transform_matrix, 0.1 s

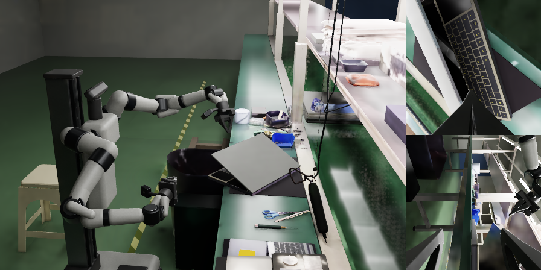R 389 -107 4, 17 99 0, 0 0 100, 59. L 594 157 160, 29 -49 -82, -41 71 -57, 0. Base. Camera 720 -1738 832, -12 93 -34, 99 13 0
right matrix: -0.986 -0.001 0.166 0.389 0.166 -0.004 0.986 -0.107 -0.001 1.000 0.004 0.004; gripper: 0.059
left matrix: -0.862 -0.415 0.292 0.594 -0.507 0.707 -0.493 0.157 -0.002 -0.573 -0.820 0.160; gripper: 0.000
base: 0.000 0.000 0.000

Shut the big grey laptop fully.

right matrix: -0.986 0.000 0.165 0.389 0.165 -0.006 0.986 -0.107 0.001 1.000 0.006 0.004; gripper: 0.060
base: 0.010 0.000 0.000
